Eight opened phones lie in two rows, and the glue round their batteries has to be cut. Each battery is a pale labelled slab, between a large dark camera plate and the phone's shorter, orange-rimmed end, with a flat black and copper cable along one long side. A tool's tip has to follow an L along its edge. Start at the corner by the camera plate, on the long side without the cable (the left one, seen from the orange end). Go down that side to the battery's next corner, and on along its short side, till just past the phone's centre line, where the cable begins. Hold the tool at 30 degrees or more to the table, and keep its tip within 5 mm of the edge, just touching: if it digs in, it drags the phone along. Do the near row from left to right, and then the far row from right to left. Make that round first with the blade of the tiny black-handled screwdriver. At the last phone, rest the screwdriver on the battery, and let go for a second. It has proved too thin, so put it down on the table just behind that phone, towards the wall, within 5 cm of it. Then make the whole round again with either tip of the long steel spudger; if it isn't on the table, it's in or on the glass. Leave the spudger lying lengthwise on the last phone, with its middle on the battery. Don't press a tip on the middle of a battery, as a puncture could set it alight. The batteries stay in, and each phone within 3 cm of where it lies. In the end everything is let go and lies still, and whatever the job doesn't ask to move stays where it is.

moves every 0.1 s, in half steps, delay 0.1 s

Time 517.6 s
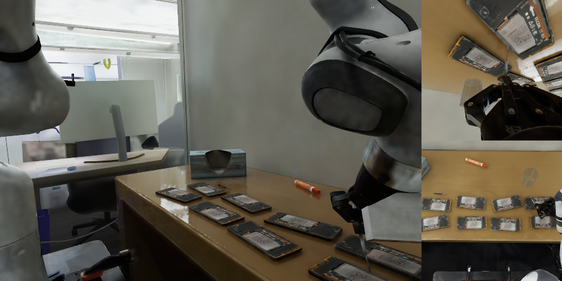C507 R563555369507577564401496515005e467429327

R478496526502500497495
R479496524
R481496521
R485496519
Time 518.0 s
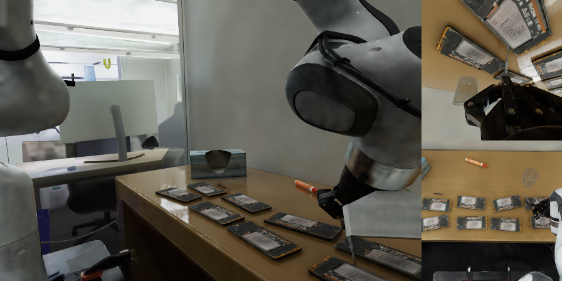C507 R559555373507576565401497515005e465427329

R490494515501502498495
R492494512
R494494508
R497496508
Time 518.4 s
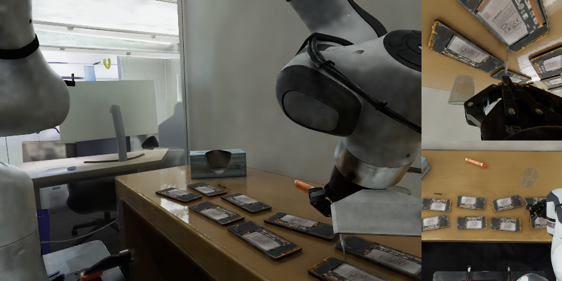C507 R557555374508576565401497516005e464426330

R499494504
R499494502
R496494495
R491496492
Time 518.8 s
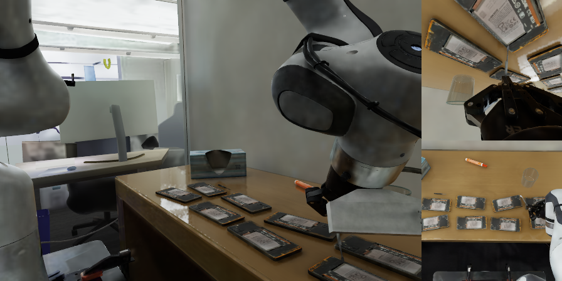C507 R556555374508576565401497516005e463426330

R485496487499500497495
R480494484
R475494483501502496495
R473494482
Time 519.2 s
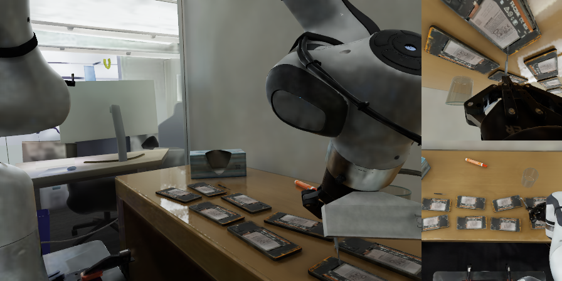C507 R553555372509576564401498516005e462425330

R477494484
R479492488
R489480495
R496468499
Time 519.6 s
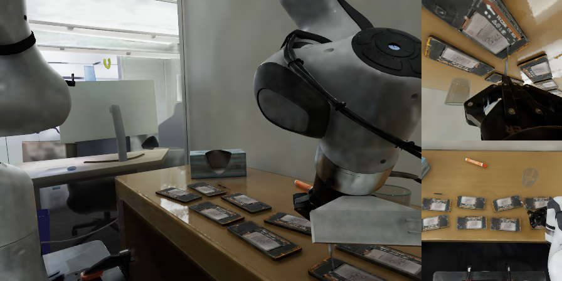C507 R550555369511576564401499517005e459423331

R501460506499496497495
R503458509502494497495
R513456523503486495495
R524454536503476495495
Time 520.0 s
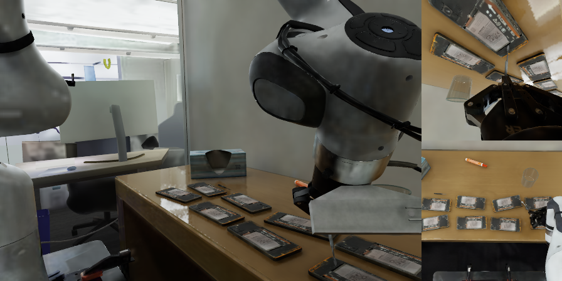C507 R550551369512577563401502516005e457422333

R549464550506468492495
R571476560507462490495
R575500558507460490495
R571526553508460491495
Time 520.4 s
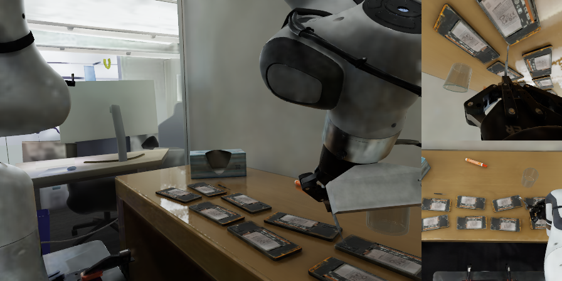C507 R556546375508577564400509501005e459423333

R553538536509468497495
R539542521510476500495
R527530511508484503495
R520516506505488503495
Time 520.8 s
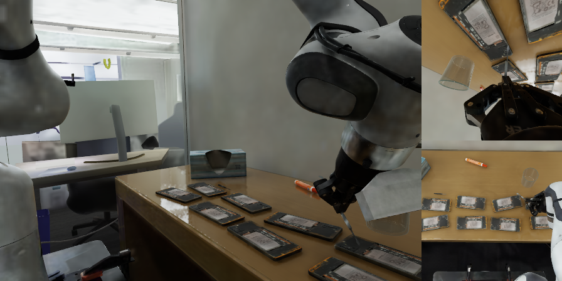C507 R560551380503575566401512490005e466427330

R517506504503492502495
R512500503503492502495
R512500503503492502495
R509500504502494504495
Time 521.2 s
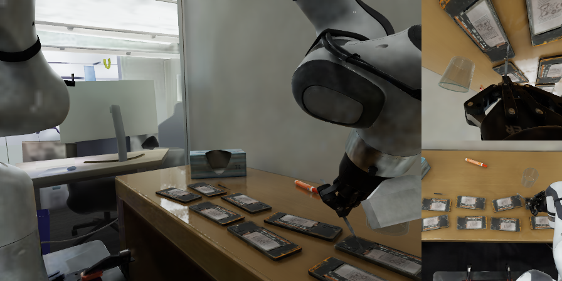C507 R561552380502575566401513489005e468429329

R511502502502496504495
R508504503
R503506502
R502504501
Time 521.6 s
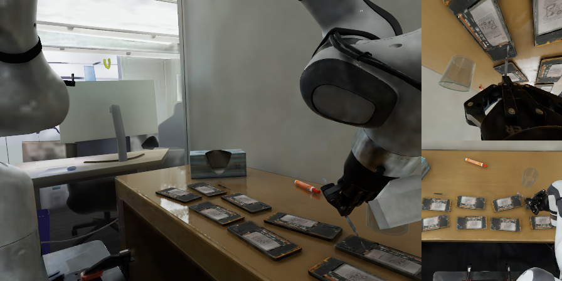C507 R563552380500574567402512487005e469430329

hold
hold
R498496499
R498496499
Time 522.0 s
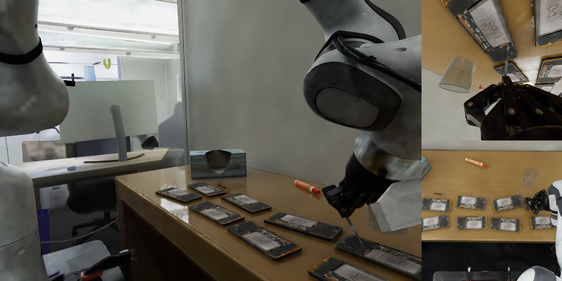C507 R563552380500574567401511487005e470431329

R498496499
R497498501
R497498501
R497498501
R497498498
R497498498
hold
R497500498499498502495
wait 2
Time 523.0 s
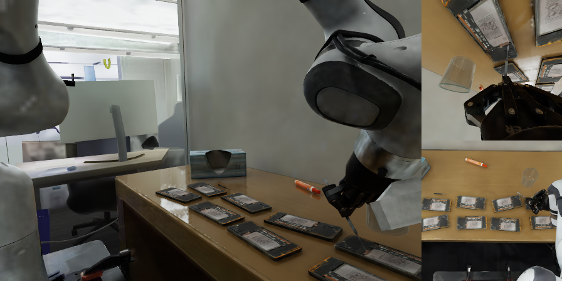C507 R563552380499574567401511487005e470431329

R500502500501500503495
hold
R502502501499500504495
hold
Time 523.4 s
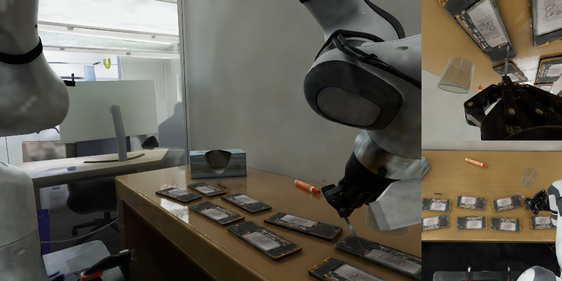C507 R562552380498575567401509487005e470431329

R503502502
R503504502
R503506502501498503495
R502506501
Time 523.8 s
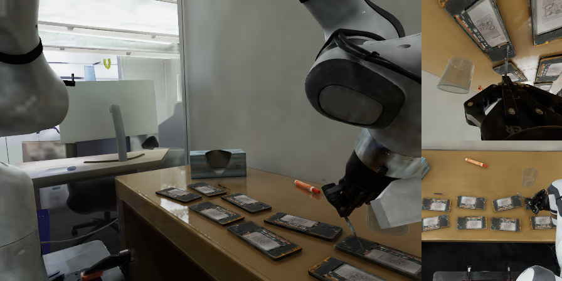C507 R562552380497575566401508486005e470431329

R503506502
R503506502501500503495
R503506502
R502506501499500504495
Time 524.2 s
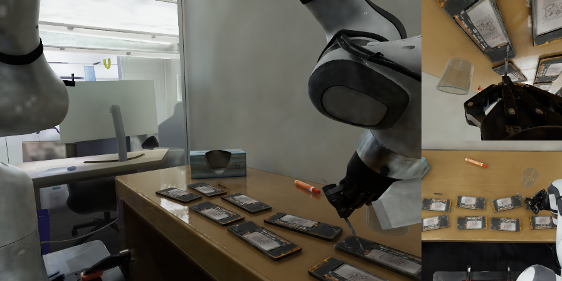C507 R562553380496575566401507486005e471431329

hold
hold
hold
R500500500501500503495
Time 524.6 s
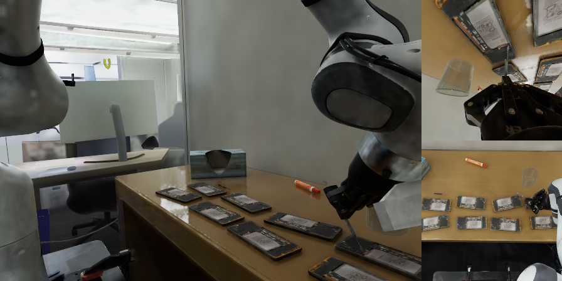C507 R563553380495575566401506486005e472432329

hold
R501502498
R504504498
R506504494499500502495
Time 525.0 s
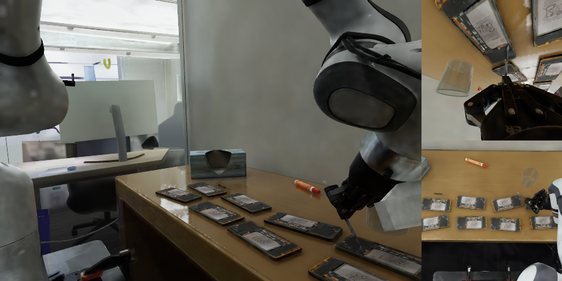C507 R563553380494575566401505486005e472432328

R508506491
R511506488
R513506485
R518504481499498502495
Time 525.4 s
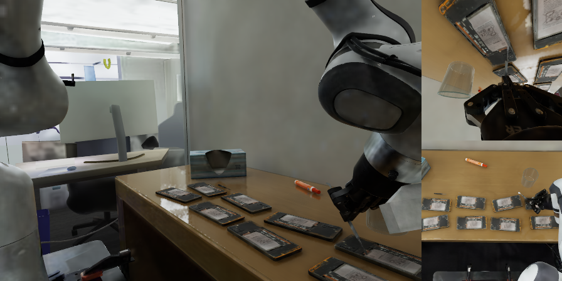C507 R564554378494575566401504486005e473434328

R521502476
R525502474498500503495
R528502473
R528502473
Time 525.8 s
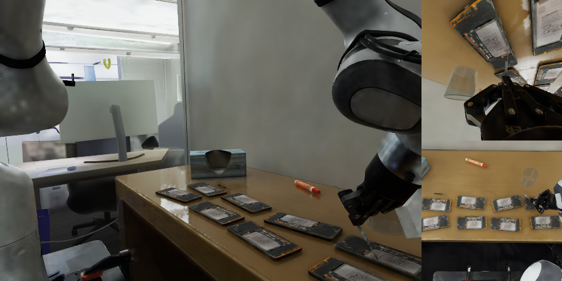C507 R567554374493576565401503486005e475435327

R530502474499500502495
R528502476
R528502476499498502495
R525502478
